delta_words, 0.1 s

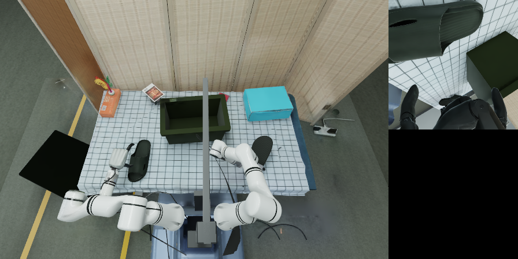R 346 1240 397, 32 74 59, 89 -3 -45, 95, tips -30 72 138, -37 152 143, -34 80 86, -46 80 70, -60 81 55. L -353 1127 425, 69 65 32, 6 -49 87, 102, tips 38 66 139, 46 158 140, 45 79 82, 56 80 65, 68 77 50. Camera 1277, 0 89 46, 100 1 0

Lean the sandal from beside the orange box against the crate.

R right 0 tipaway 0 open 2t500500500i500500500
